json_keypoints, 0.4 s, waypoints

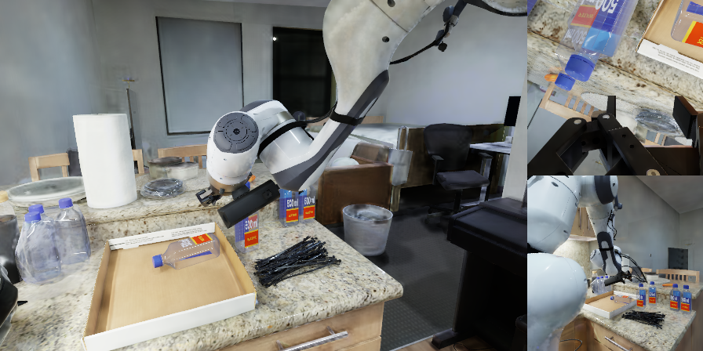R 711 208 197, 80 -17 -57, -6 93 -35, 57. Camera 10 431 438, 87 -43 -25, -44 -90 -1
{"arm": {"points": [614.3, 228.5, 265.0, 712.9, 172.5, 210.0, 708.6, 244.2, 183.0]}}

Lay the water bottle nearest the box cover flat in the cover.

{"arm": {"points": [582.7, 180.5, 267.1, 679.4, 123.4, 209.8, 688.3, 199.6, 201.0]}}
